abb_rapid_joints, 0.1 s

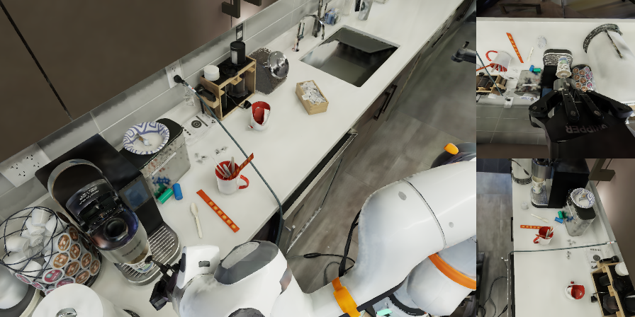R joints 4 2 53 -112 -50 128 80, 456 480 306, 67 0 -74, -3 100 -3, 13. Camera 187 525 999, 43 -44 -79, -72 -69 -1
MoveAbsJ [4.0,1.8,53.1,-112.0,-49.5,128.4,79.7], vmax, fine, tool0;
g_MoveTo 12.9;

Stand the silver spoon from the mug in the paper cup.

MoveAbsJ [6.3,4.2,54.1,-111.5,-56.7,125.8,87.2], vmax, fine, tool0;
g_MoveTo 0.0;
